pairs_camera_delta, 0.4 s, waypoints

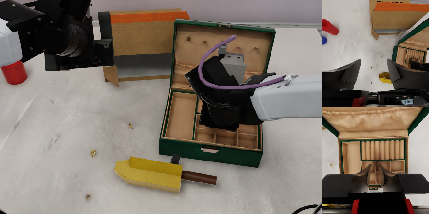R 128 22 827, 9 -10 99, 99 12 -8, 26. L -152 -96 747, 6 -12 99, 99 -8 -7, 82. Camera 699, 1 -67 -74

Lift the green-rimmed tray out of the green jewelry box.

R: position x=-1 y=+7 z=+9 rotation rx=+0.8 ry=+0.0 rz=+0.0 grip=-1 | L: position x=+0 y=+0 z=+0
